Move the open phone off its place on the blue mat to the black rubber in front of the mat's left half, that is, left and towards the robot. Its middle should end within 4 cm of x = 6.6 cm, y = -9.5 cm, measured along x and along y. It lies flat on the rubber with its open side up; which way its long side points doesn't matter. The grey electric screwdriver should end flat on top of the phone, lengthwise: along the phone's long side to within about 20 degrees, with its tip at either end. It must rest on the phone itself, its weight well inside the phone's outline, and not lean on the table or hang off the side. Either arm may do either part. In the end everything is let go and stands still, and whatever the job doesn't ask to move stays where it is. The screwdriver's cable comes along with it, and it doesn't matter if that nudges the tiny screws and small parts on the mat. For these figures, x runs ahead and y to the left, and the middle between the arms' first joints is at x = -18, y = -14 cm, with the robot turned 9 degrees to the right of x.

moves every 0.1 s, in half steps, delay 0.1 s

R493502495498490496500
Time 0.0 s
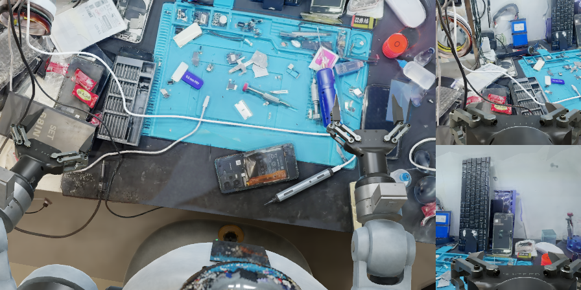C581 R568766319499526597600502500103e564743156 L432767306532558575592502460104e426732161

R486504488495480493500
R483508480493470489500e602468491
R477508475490464487500e616460496
R474510471488458481500
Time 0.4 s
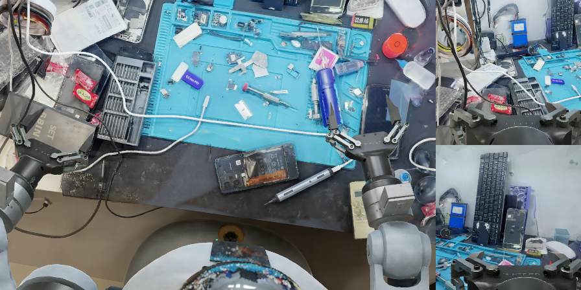C581 R564767315482531593598496521103e578739155 L432767306532558575592502460104e426732161

R472510469488456481500
R474510471488456483500
R474514471488456483500
R476516473488456483500
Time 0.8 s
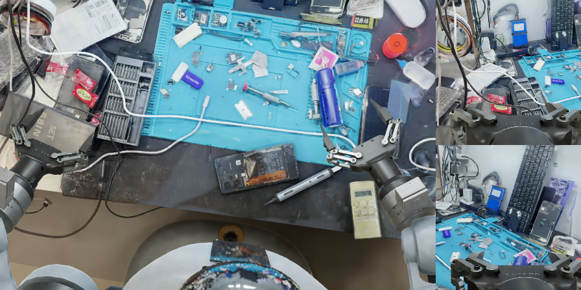C581 R557770309457543579584488552103e599731160 L432767306532558575592502460104e426732161

R477516475488456483500
R479516476488456481500
R477520475488454483500
R477522475488454483500
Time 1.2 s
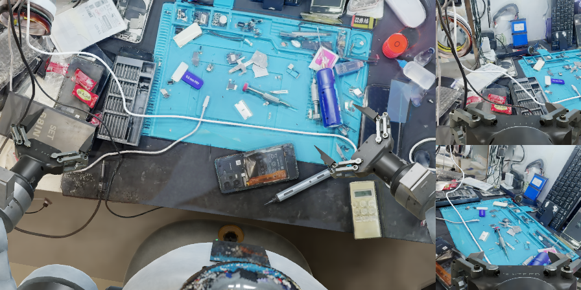C581 R551773302440556557560485578103e616724172 L432767306532558575592502460104e426732161

R481524476490456483500
R481522476490456483500
R481526476488456483500
R481524480490456483500
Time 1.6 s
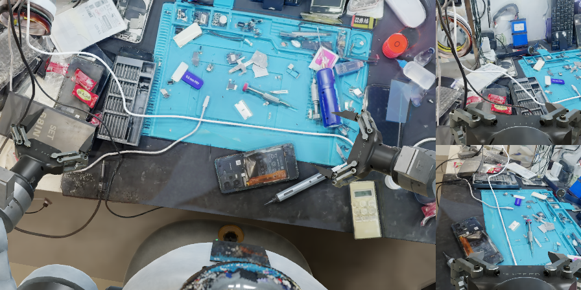C581 R546778296432567530529487595103e626720189 L432767306532558575592502460104e426732161

R482524482490456483500
R482524482490456483500
R478522483490456483500
R480518484490462487500
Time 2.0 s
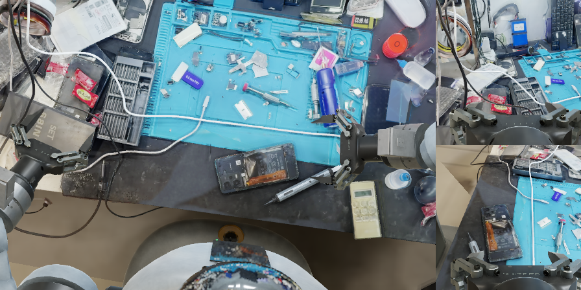C581 R543784290437577501495494600103e628722207 L432767306532558575592502460104e426732161

R483514490493468489500e500500581
R489512493495478491500e508484562
R495508495495484495500
R500506498498492498500
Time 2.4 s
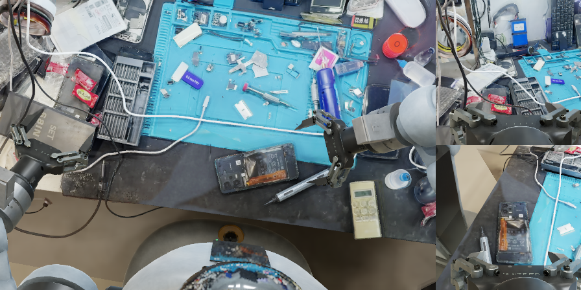C581 R540786289442581488479499598103e628724219 L432767306532558575592502460104e426732161

R500502502e505492507
Re506490503
hold
hold
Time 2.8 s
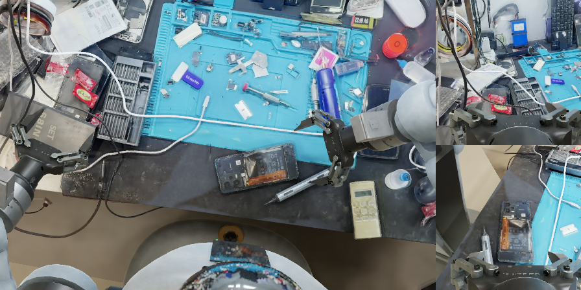C581 R540786288443581486477500597103e628723221 L432767306532558575592502460104e426732161

hold
R481504496
R463508493
R440510487502502500493e496504517
R432514486502502500493e495504521
